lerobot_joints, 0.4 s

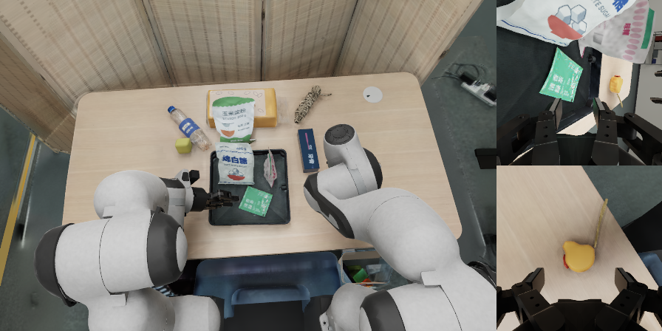R joints -24 -13 33 -154 -13 131 88, 360 -256 159, -15 -31 -94, -89 45 0, 85. L joints 5 5 -1 -158 -82 124 24, 356 119 99, 12 -81 -57, 8 -56 82, 38. Camera 34 48 1194, 38 1 -93, 0 -100 -1
{"right_j1.pos": -24.3, "right_j2.pos": -13.0, "right_j3.pos": 32.6, "right_j4.pos": -153.7, "right_j5.pos": -12.9, "right_j6.pos": 130.7, "right_j7.pos": 88.2, "right_grip.pos": 100, "left_j1.pos": 4.8, "left_j2.pos": 5.0, "left_j3.pos": -0.6, "left_j4.pos": -157.8, "left_j5.pos": -82.1, "left_j6.pos": 124.2, "left_j7.pos": 24.4, "left_grip.pos": 45}

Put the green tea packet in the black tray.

{"right_j1.pos": -24.3, "right_j2.pos": -13.0, "right_j3.pos": 32.6, "right_j4.pos": -153.7, "right_j5.pos": -12.9, "right_j6.pos": 130.7, "right_j7.pos": 88.2, "right_grip.pos": 100, "left_j1.pos": 8.2, "left_j2.pos": -11.0, "left_j3.pos": 2.4, "left_j4.pos": -163.2, "left_j5.pos": -70.5, "left_j6.pos": 119.2, "left_j7.pos": 12.4, "left_grip.pos": 45}
